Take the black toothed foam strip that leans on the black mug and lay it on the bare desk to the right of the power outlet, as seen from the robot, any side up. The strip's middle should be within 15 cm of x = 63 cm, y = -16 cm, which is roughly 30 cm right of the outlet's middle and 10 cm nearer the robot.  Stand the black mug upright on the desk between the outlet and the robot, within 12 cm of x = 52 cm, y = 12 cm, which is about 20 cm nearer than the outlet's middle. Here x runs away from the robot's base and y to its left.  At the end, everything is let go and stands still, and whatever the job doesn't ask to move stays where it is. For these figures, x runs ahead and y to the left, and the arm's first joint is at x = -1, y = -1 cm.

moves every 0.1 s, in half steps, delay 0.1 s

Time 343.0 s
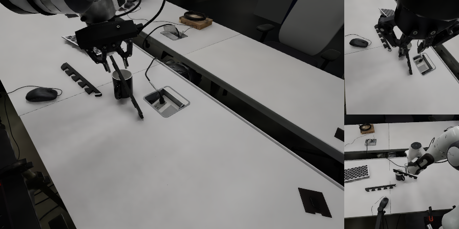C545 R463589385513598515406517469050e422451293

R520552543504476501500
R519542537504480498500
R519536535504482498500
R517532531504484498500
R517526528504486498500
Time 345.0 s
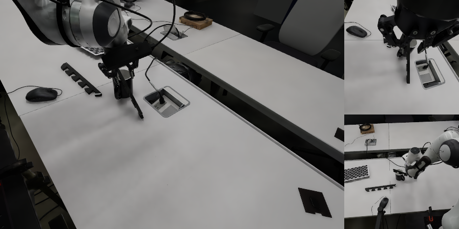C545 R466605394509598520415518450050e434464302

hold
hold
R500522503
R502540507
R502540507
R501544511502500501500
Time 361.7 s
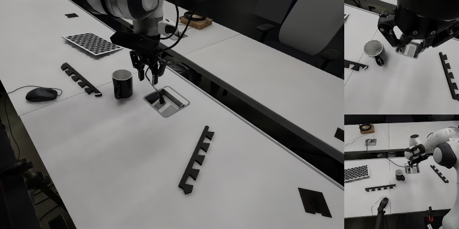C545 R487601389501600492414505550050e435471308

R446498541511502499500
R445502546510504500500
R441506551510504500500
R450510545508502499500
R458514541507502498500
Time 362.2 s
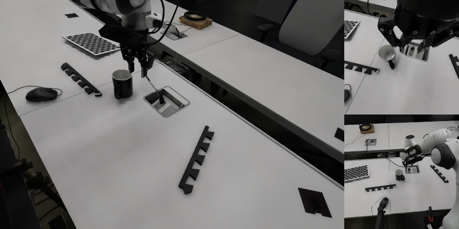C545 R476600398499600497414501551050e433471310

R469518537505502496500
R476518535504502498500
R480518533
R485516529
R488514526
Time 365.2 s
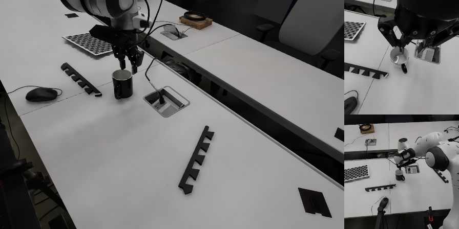C545 R467605409500600499414500552050e430476316

R500544503
R501540506
R502536507
R504530508
R504524508
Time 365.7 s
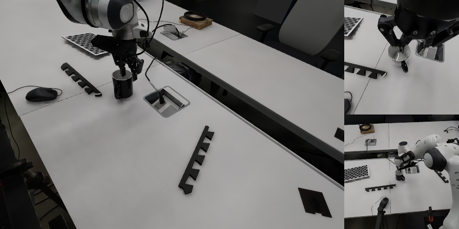C545 R467613408500600499414500552050e432480318

R504520508
R504520508
R502516507
R502516507
R504516505
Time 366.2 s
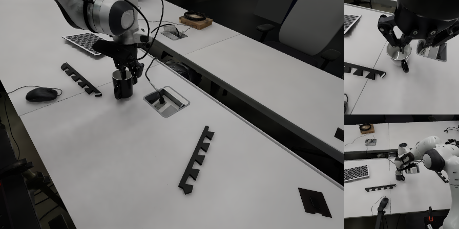C545 R467617408500600499414500552050e432482319

R504510505
R504506505
R504504505
R502502507
R502502507
R502502504
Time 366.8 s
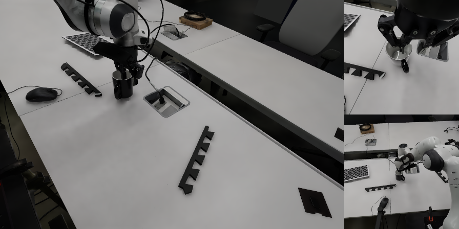C545 R467618408500600499414500552050e432483320

hold
hold
hold
hold
hold
R500498500500500500460
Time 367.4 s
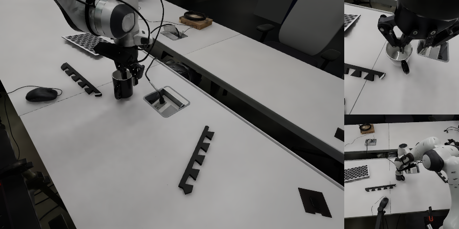C545 R467619409500600500414500552050e433484320

R498498499500500500460
R498498499500500500460
R498498499500500500463
R498498499500500500472
R498498499500500500482
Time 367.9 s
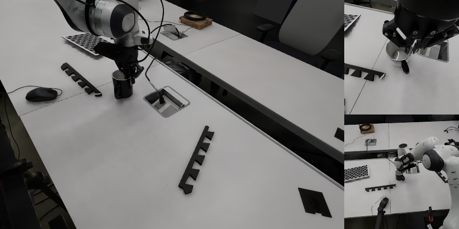C545 R468619409500600500414500552013e433484320

R498498499500500500492
R500498497500500500495
R500498497500500500495
R500498497500500500495
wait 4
R498492493
R496484489
R492470484
R490456480
R490440480
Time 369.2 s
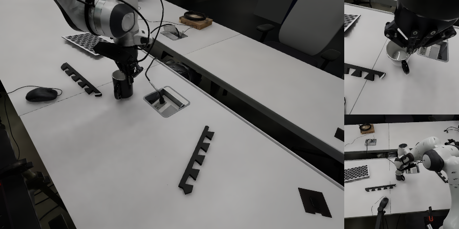C545 R467618409500600499414500552006e432483320

R493426482
R494436485
R492452484
R491468486
R491480486
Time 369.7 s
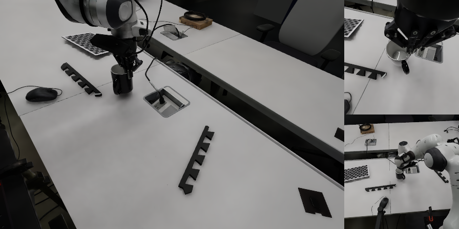C545 R467611408501600500414501551006e431478317

R491484488
R493484490
R493482492
R494484495
R494490498
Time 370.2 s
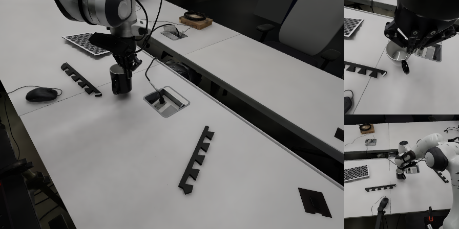C545 R467609406501600500414501552006e431476316

R496496499
hold
R499504502
R500504503
R502504504
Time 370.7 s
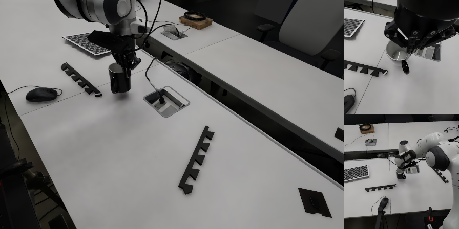C545 R466608406500600499414500552006e431475316

R502502504
R502502504
R502502504
R502502504
R502502504
R502502504
R502502504
R502502504
R502502504
R502502504
R502502504
R509500484
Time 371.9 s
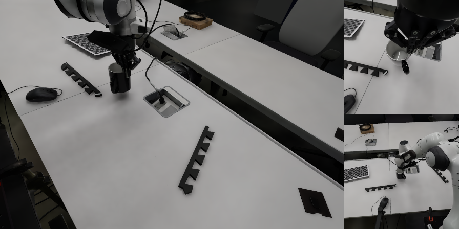C545 R466608406500600499414500552006e431475315

R515496464
R524494435
R527490412
R521484410
R519480403
R514478400
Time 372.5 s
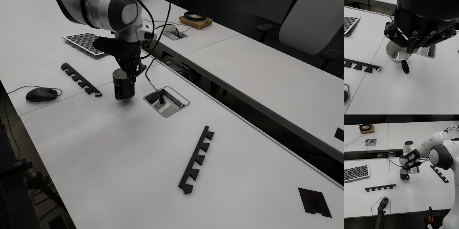C545 R472609396499600499414500552006e433472312

R508480408
R509486403
R511490400
R511492407
R512500406
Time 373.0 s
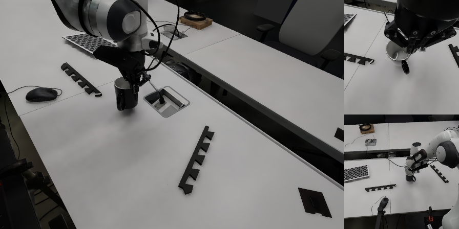C545 R476609383499600499414499552006e435467305

R512504411
R510508417
R505502438
R501506450
R496508462
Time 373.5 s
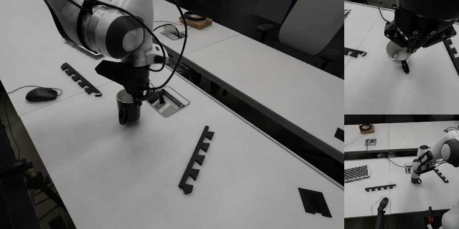C545 R480613368498600499415499552006e437465300

R496510466
R499510469
R499506474
R500508480
R499512484
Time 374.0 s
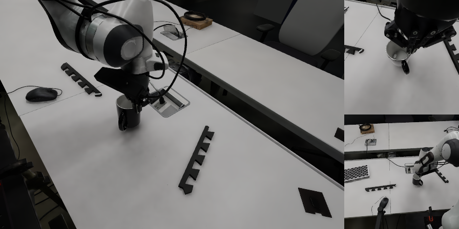C545 R481615364498600499415499552006e438465300

R498516486
R498516486
R499516489
R499516489
R500510490
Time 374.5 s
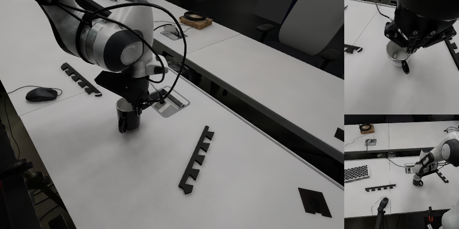C545 R481617363498600499415499553006e439466300

R499506492
R500504493
R500502493
R500502493501498496531
R500502493501498496531
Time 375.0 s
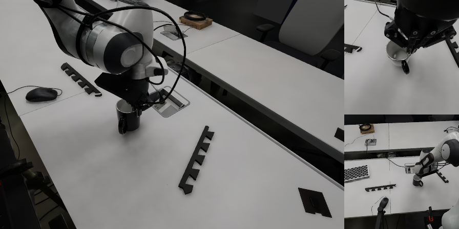C545 R481618363498600500415498553006e439466300

R499502492500500497529
R496502489500500497520
R494502491498502499510
R495500494
R495498496
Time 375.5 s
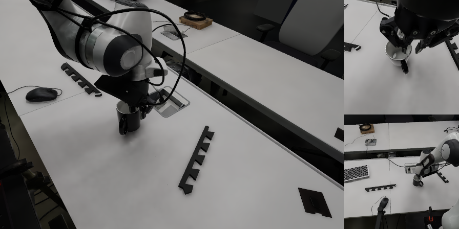C545 R481619362500600500414500551036e439466300

R497496500
R499496502
R500496500
hold
hold
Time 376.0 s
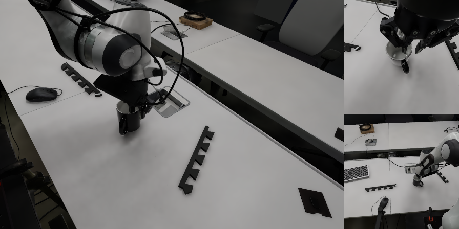C545 R481618363500600500415500552036e438466300

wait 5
R500482500
R500464500
R498434499
R496410499
R491384498
R488370496
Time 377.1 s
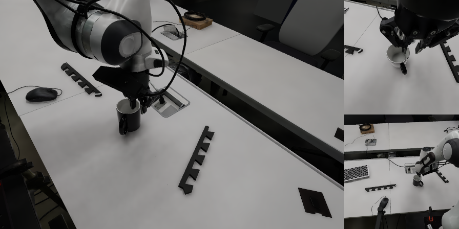C545 R482610363502600499415502552036e435462298

R488402493
R487442490
R487480490501496506500
R488502493502496507500
R491508498502496507500
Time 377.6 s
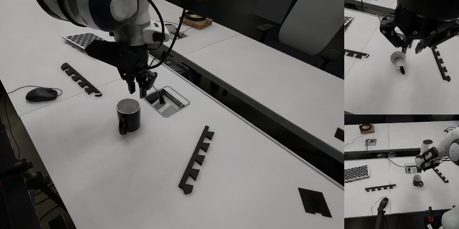C545 R482595362503600499415503553036e428453291

R493504502502496507500
R498502506504496505500
R499502504
R501502506
R502502504
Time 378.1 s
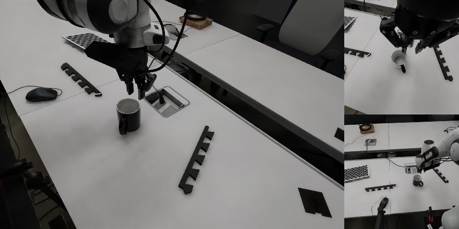C545 R481595362500600500415500552036e429453290

R499504504
R500504503
R502504504
R503502502
R503502502
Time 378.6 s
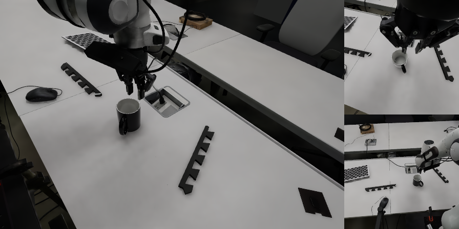C545 R480596362500600500414500551036e429453290

R505500504
R505500504
R505500504
R503500502
hold
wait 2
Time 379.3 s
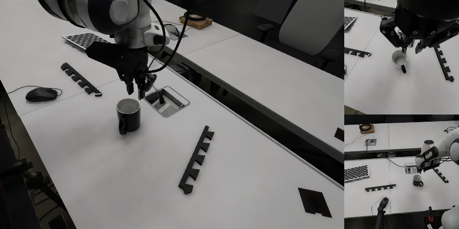C545 R480596362500600500414500552036e429453290

hold
hold
hold
hold
hold
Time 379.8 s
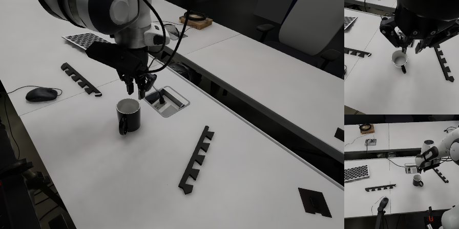C545 R481596362500600500414500552036e429454290

hold
hold
hold
hold
hold
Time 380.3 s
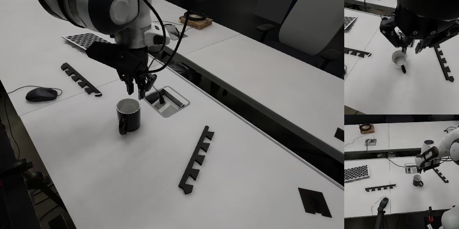C545 R481596362500600500414500552036e430454290

done
